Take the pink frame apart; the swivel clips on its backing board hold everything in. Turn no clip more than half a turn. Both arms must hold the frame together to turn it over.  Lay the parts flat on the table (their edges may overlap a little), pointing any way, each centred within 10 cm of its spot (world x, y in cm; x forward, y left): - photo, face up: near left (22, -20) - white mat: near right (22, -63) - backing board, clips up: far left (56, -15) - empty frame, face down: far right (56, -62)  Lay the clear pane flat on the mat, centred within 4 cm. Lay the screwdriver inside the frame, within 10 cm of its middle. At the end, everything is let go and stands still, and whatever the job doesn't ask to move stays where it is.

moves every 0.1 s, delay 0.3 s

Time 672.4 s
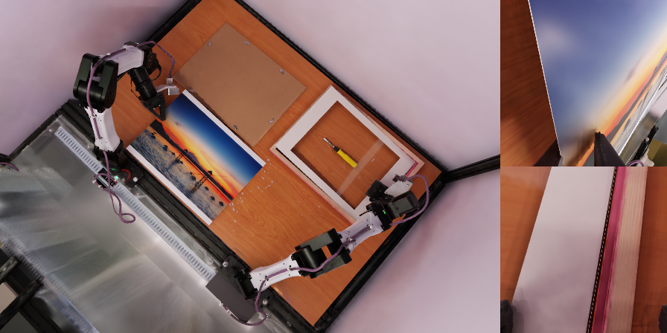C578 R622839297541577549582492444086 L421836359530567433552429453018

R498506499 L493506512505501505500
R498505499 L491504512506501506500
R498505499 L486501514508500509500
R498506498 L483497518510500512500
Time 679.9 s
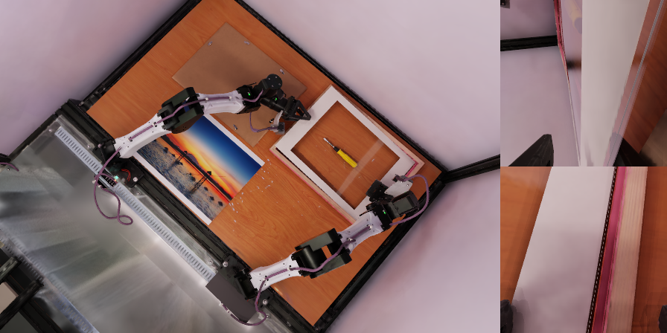C578 R622839297541577549582492444086 L552832358589524460480597515032

R498496499499501499500 L501501497
R499480499501501496500 L500503497
R500464500502501493500 L500503497
R499446499504501491500 L500503497
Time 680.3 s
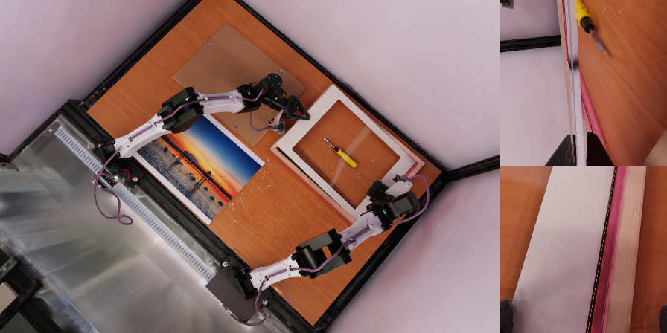C578 R622838297541577550582492444086 L552831359589523460482597516005

R500426499505501488500 L500503498
R495406495506501486500 L500504498
R495386493508501482500 L499505498
R487373485509501481490 L499506499
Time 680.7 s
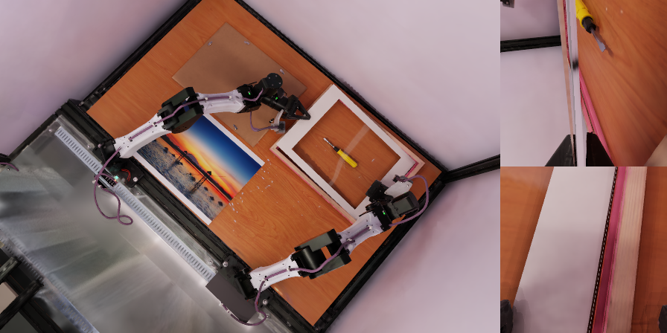C578 R621838296540577549582493444086 L553830358589523460482597516005

R480371478509501482490 L499507499
R472378470508501484487 L499507499
R466388466506500487494 L499507499
R463397462506502489491 L499507499
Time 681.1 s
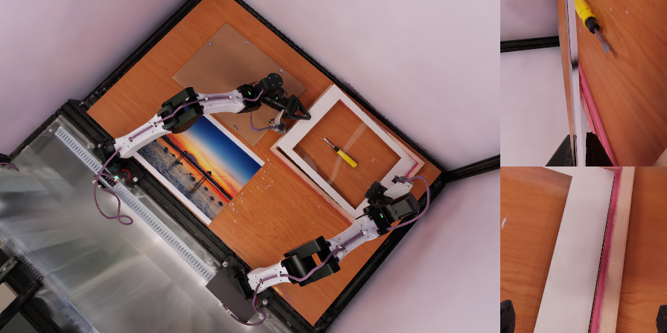C578 R614817292544575550582490443076 L553830358589522460483597515005

R459403462507503489494 L499506499
R453408463509505488493 L496502501
R449410464511507487500 L494497503
R447411464514510485500 L491485506499500501497
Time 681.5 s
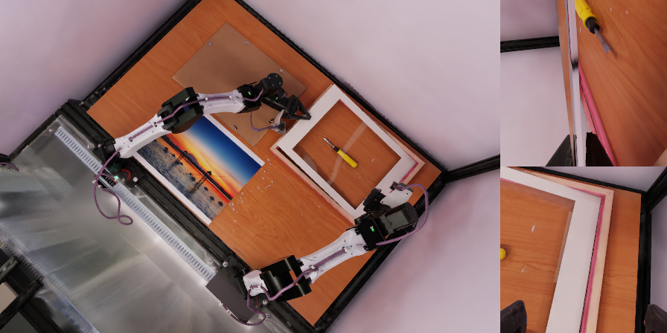C578 R605796284547572550580487442067 L553829358589522460483597515005

R447412463517513484500 L489474508497500500497
R446417462520517483500 L489454508493500496497
R446421462522519482500 L491435508489500492497
R448426464524519483500 L493421506485500489497
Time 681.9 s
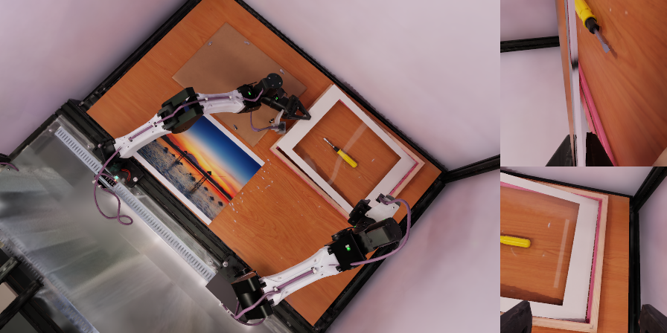C578 R589778274553567552577487438063 L553830358589522460483597515004

R451430467525518483500 L494411506483501487498
R458437473524516484500 L495401507483501482498
R464444476522514486500 L495387508485501478498
R475453481519511488500 L495386508490501476498
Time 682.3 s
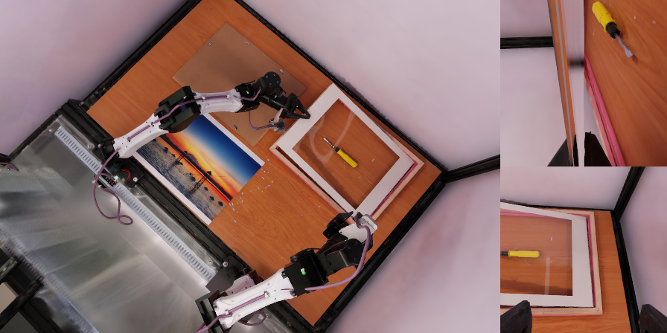C578 R571761264566554552566490426063 L551824357589519459482598506003

R483460483516509489500 L494387508494501475498
R491468488512507490500 L493398508499501476498
R494472491510505491500 L492409508502501478498
R496472493509504490500 L492417508504501479498
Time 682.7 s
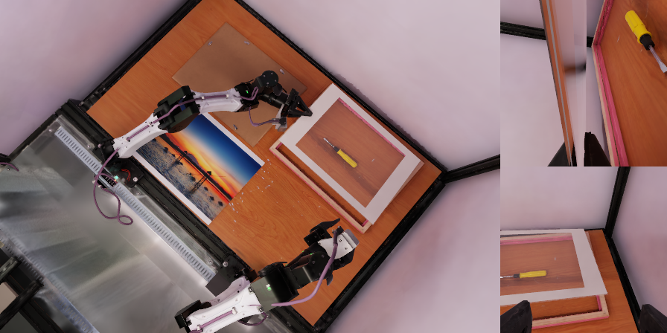C578 R561751259575541552558497419063 L552816357590511458482598488003

R496471494508503490500 L492419507505501480498
R496471494508503489500 L491420508506501479498
R496469494508503489500 L491420508506501480498
R496470494507502489500 L492423507506501480498
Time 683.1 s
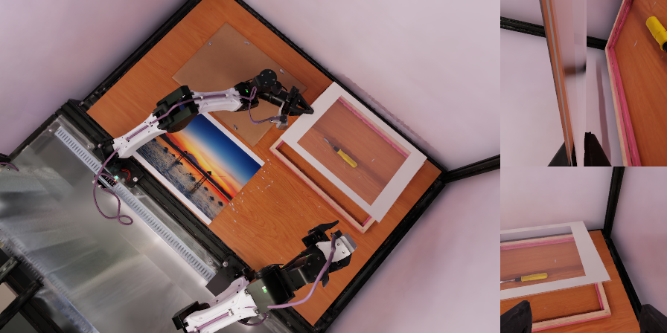C578 R560752258576541551556500417063 L553812357591507458485597483003

R498474497506502491500 L494434505506500482498
R502482500504501493500 L496452501506500486498
R504488501503501495500 L499476498504500491498
R504493502 L501498497502500497498
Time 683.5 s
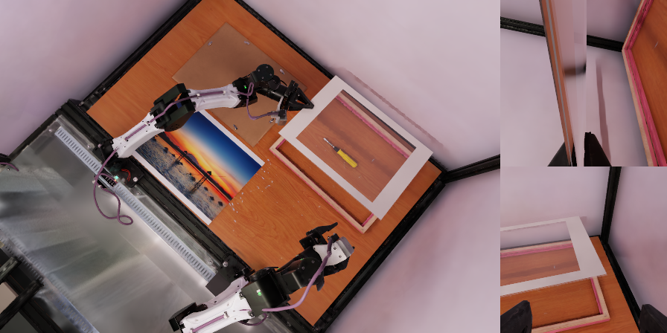C578 R558748256578536551554500416063 L551801359591500458492598484003

R502497501 L502510499
L503513500
R500502501 L502513502
R500502500 L502513502
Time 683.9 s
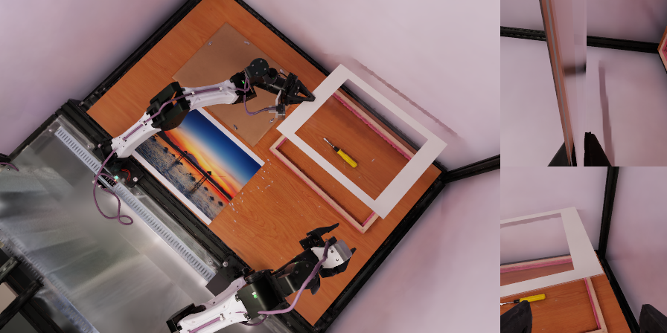C578 R558743256581528551553500415063 L550788360590491457504599489003

L502513502
L502513501
L502513501
L502513502
L502512502
L502512502
L501509501
L501505501
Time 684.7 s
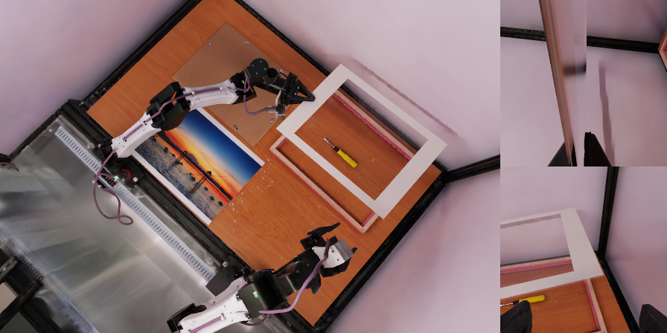C578 R559743256581529551553500415063 L550789360590491457504599489003

R499501501
hold
hold
hold
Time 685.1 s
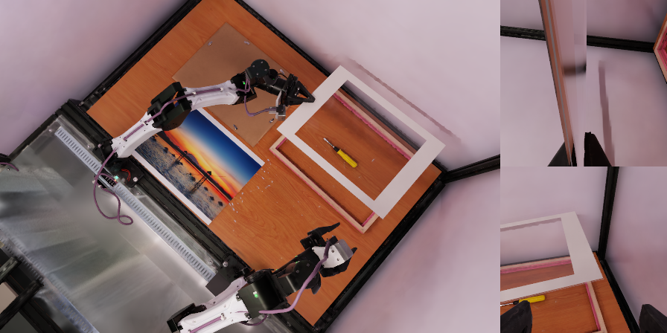C578 R559743256581529551553500415063 L550791360590492457503599489003

hold
hold
hold
hold
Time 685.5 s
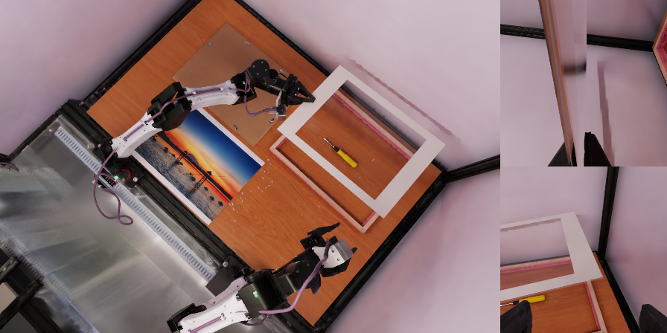C578 R559743256581529551553500415063 L550791360590493458503599488003

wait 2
L498498498497501502498
L496496497494501504498
L491490492485503512498
L486481488476504519498
L479464482467506526498
L474444477462507529498
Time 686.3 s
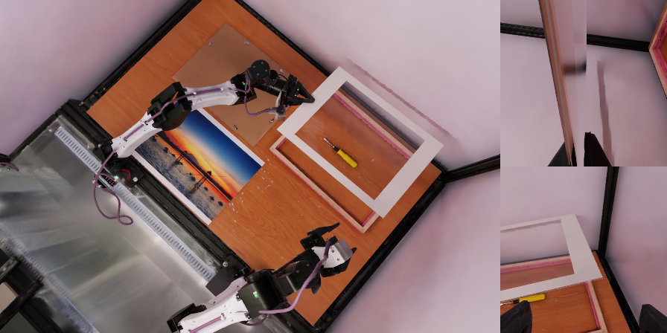C578 R558743256581529551553500415063 L550794360591495458499599486003

L471434472458508531498
L469438468455509533498
L468453464452510537498
L469465461450510540498
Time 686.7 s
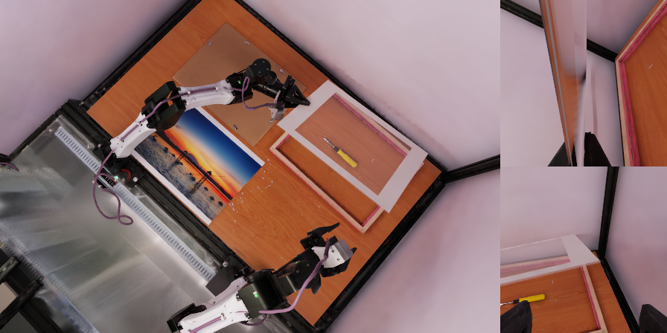C578 R558743256581529551553500415063 L545791357590508457471584455003

L469470456450510541498
L467468451450510541498
L466467445452510539498
L465465442453509538498
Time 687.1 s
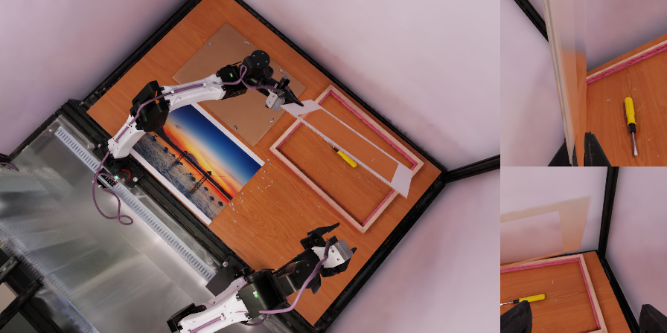C578 R558743256581529551553500415063 L539786352585517450448548429003

L464472438453508538498
L463481435453508540498
L463493431453508542498
L465498429454507542498
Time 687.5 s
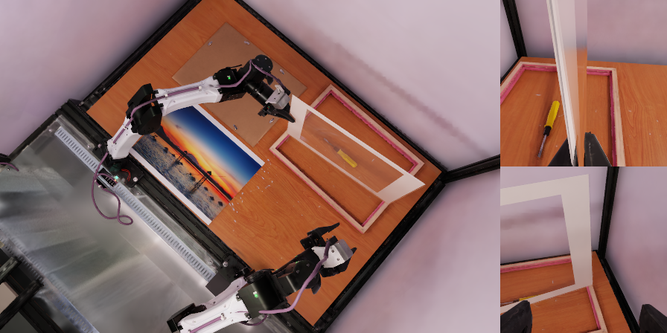C578 R558743256581529551553500415063 L532784338574524438439484422003

L466499428454507542498
L468494428455506540498
L471491432458505535498
L473490436462504531498
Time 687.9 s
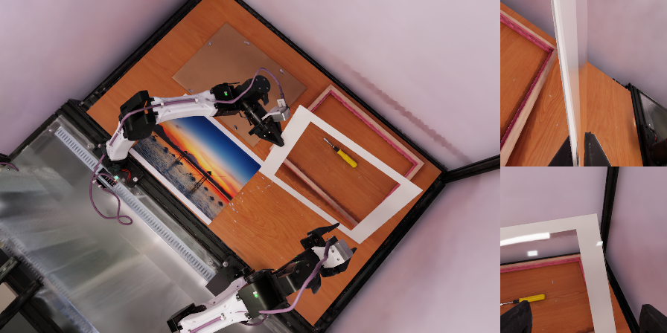C578 R558743256581529551553500415063 L523794319562527426462428442003

L477491446470504523498
L482493454477504517498
L487493465486503509498
L491498473491502505498
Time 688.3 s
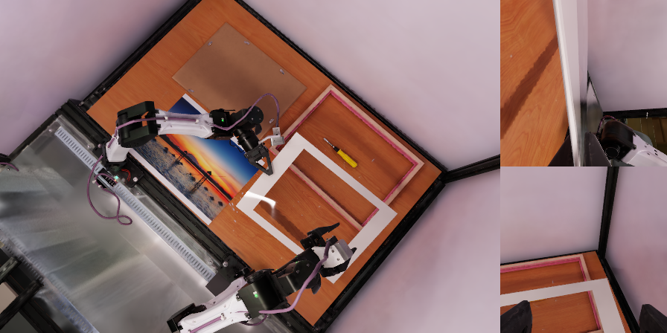C578 R558743256581529551553500415063 L515804302554523419496405470003

L493506478496502502498
L495513481499501502498
L495519481500502502498
L495526480501502503498
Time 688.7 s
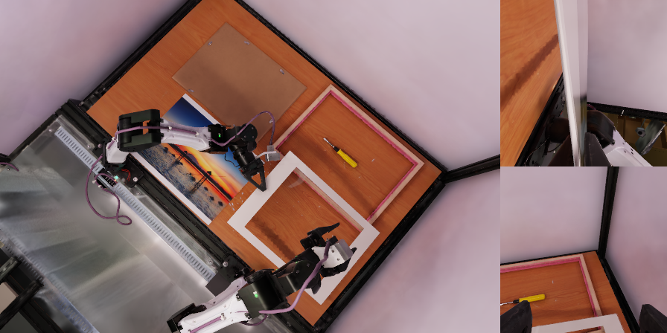C578 R558743256581529551553500415063 L511809291550520416514402485003

L495526482501502502498
L496522484501502502498
L497513489
L497510492
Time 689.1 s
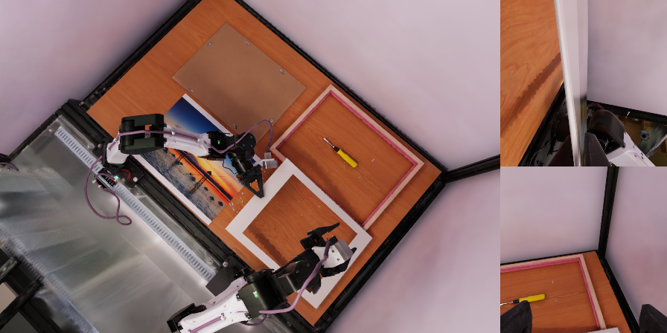C578 R558743256581529551553500415063 L509815286549524416519403484003

L496509495499502502498
L496508495499502503498
L496508495499502503498
L495506496499502503498
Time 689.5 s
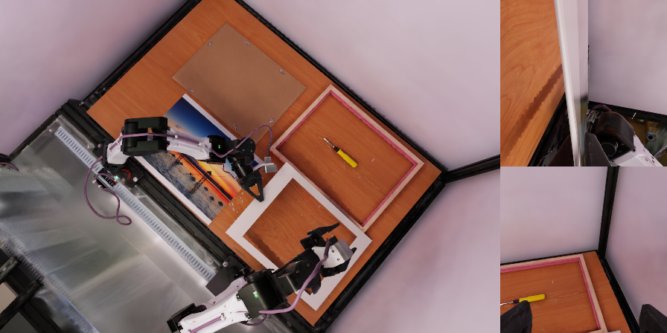C578 R558743256581529551553500415063 L509817284550524417517403482003

L496505497499501503498
L496504498499501503498
L497501498
L497501498
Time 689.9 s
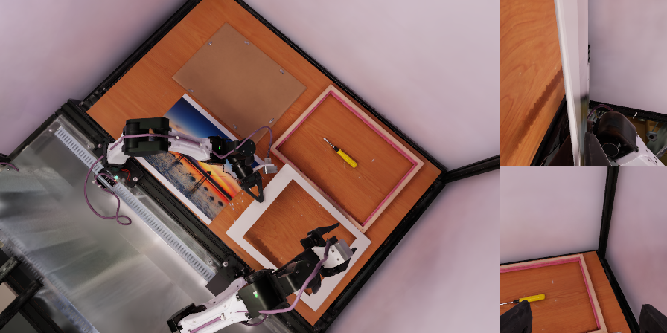C578 R558743256581529551553500415063 L509819284549524416518403483003

L497501498
L497501498
L497501498
L497501499
L498501499
L498501499
L498501499
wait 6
L499503500501500502508
L498505500503499504500
L495512501507499509500
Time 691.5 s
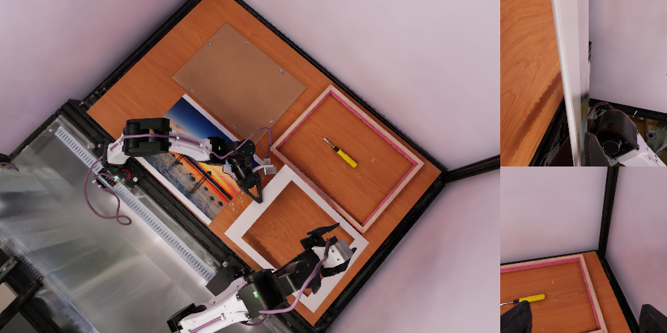C578 R558743256581529551553500415063 L508819283548524416519403483003

L494516502511499512500
L495519504515498515508
L494522505519497519500
L491528505522496522508
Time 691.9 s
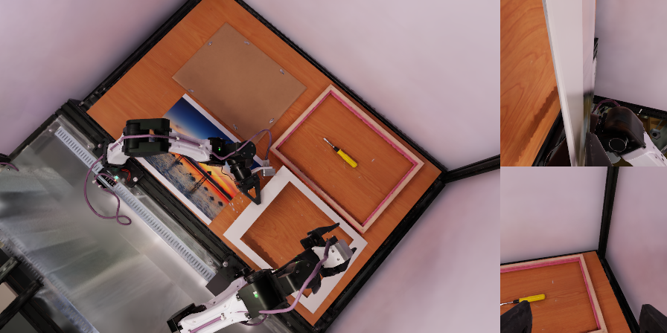C578 R558743256581529551553500415063 L507822282545528415522405480004

L488533507524496524500
L485540509526495526508
L483546511527495527500
L483549512526495526508
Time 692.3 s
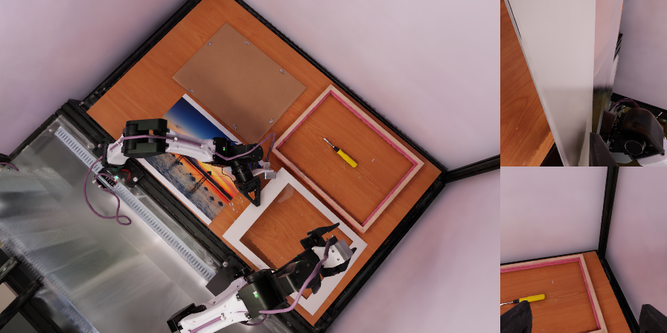C578 R558743256581529551553500415063 L506825281539542418532410470009

L484551514525495523500
L485549517522495519508
L487543519520494515508
L489537519518494512517
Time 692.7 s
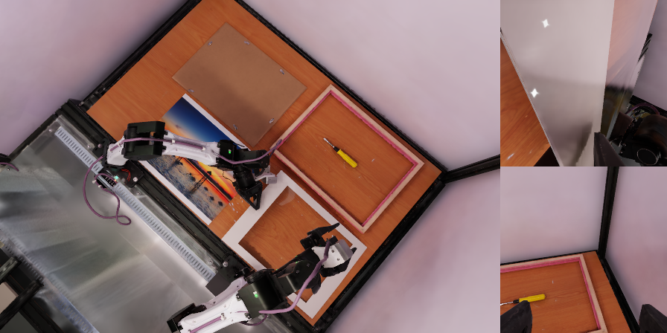C578 R558743256581529551553500415063 L505827279531556423544420459014

L492532519516494510516
L498524518513495506512
L509508514508497498500
L511498514507498496500
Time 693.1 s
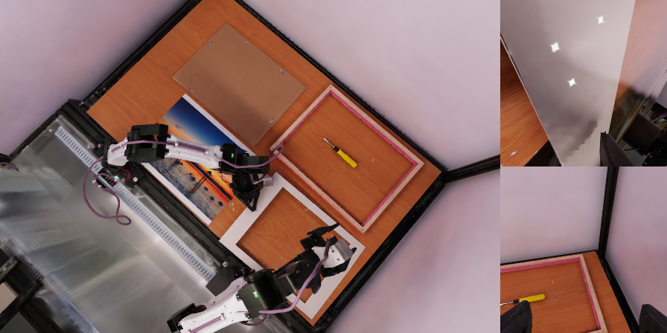C578 R558743256581529551553500415063 L500835280522567430555432452026

L508494514507499497500
L501494517510499501500
L493493519511500505500
L491477522510500505500
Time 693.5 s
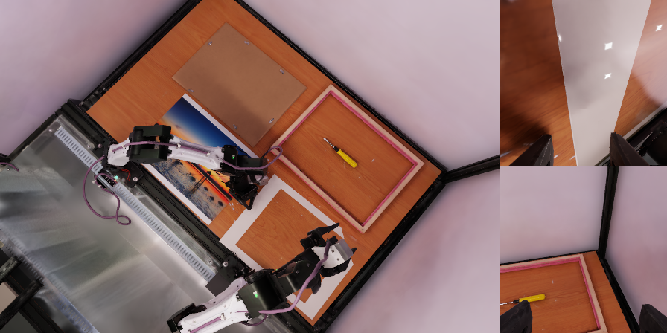C578 R558743256581529551553500415063 L497840282518574436561440448032

L491461523508500505500
L494438524505500501500
L498418523503500497500
L498413520501501495500
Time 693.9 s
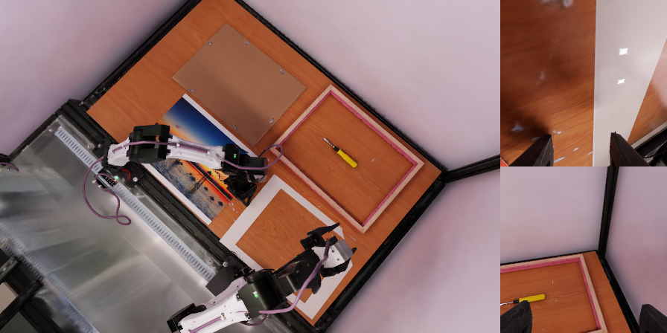C578 R558743256581529551553500415063 L494840286512581443565450443032

L497417517500501494500
L494438512499501496500
L492457509
L493471505
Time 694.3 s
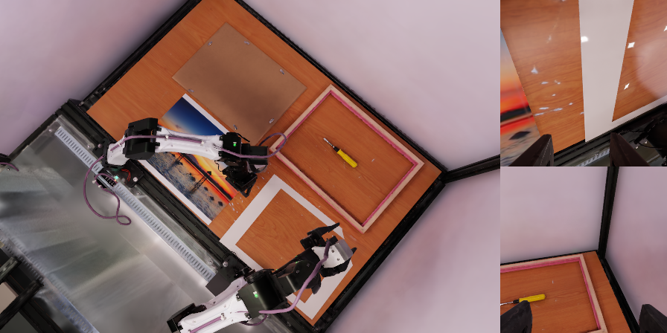C578 R558743256581529551553500415063 L494823292511584446566453441032

L497476503499501497500
L501479502499501495500
L504479502499501493500
L506480502499500493500
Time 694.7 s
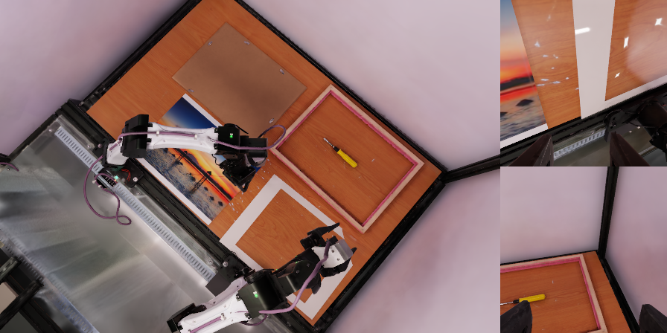C578 R558743256581529551553500415063 L492814295509584447567456441032

L507480502499500493500
L506481502499500493500
L505483501499500494500
L502489500499500496500
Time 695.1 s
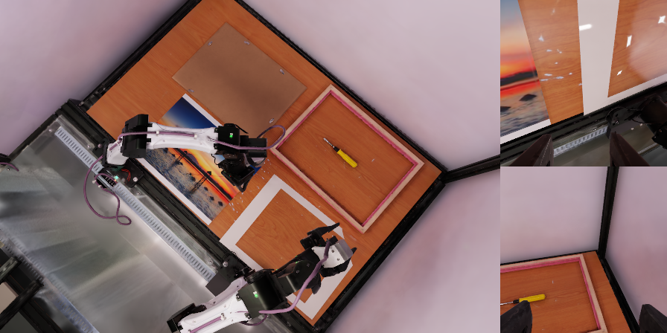C578 R558743256581529551553500415063 L491814295508584447567456440032

L502495499
L501501498
L501503498
L501503498
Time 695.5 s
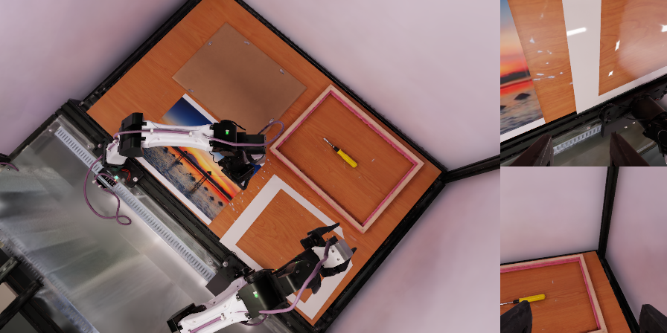C578 R558743256581529551553500415063 L492809296513584447565452441032

L501503498
L501503499
L501503499
L501503499
L500503499
L500504500
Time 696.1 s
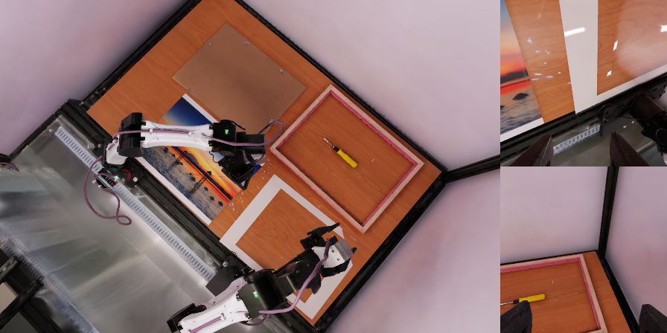C578 R558743256581529551553500415063 L493808295513583446564451441032

L500504500
L500504500
L499503500
L499504500
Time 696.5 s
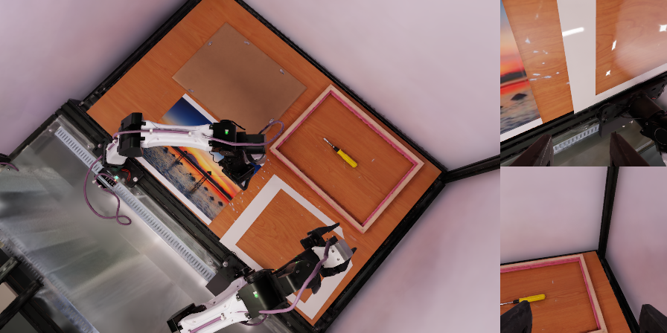C578 R558743256581529551553500415063 L493808295514583446564451441032

L499503500
L499503500
L499503500
L499503500
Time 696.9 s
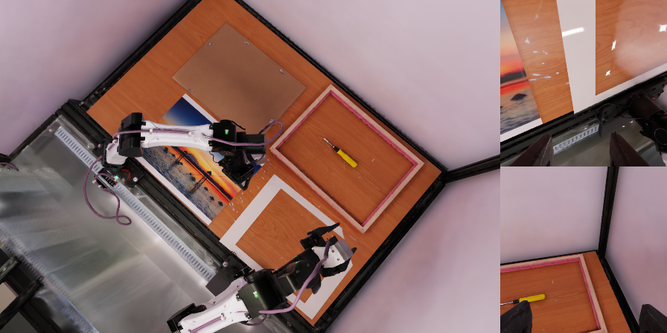C578 R558743256581529551553500415063 L493808295514583446564451441032

L499503500
L499503500
L499503500
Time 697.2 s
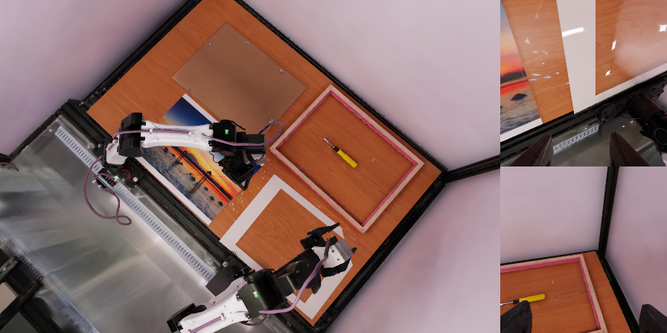C578 R558743256581529551553500415063 L493808295514583446564451441032

done
